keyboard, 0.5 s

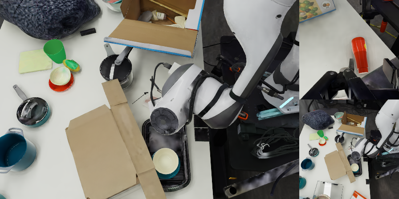R 116 791 428, 29 74 61, 83 12 -54, 50. Camera 854, -3 89 46, 100 3 0

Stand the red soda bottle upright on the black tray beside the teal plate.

> d5 f8 w13 i1 q3 l6 x1
